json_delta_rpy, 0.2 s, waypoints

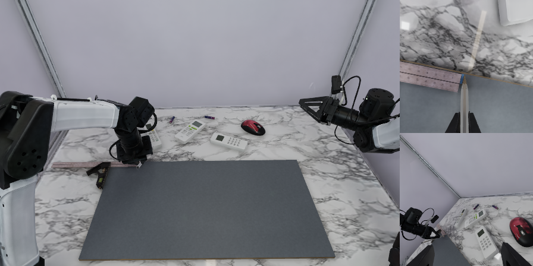R 452 -302 211, 61 79 0, 60 -46 -65, 67. L 387 220 51, 26 -1 -97, 21 -98 6, 7. Camera -186 36 656, 76 -2 -65, -3 -100 -1

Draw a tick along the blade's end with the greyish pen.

{"right": {"position": {"x": -0.5, "y": 0.1, "z": -1.1}, "rotation": {"roll": -0.3, "pitch": -0.2, "yaw": 0.1}}, "left": {"position": {"x": -16.0, "y": 0.6, "z": -2.0}, "rotation": {"roll": -0.1, "pitch": -0.2, "yaw": -0.2}, "grip": 0.00}}
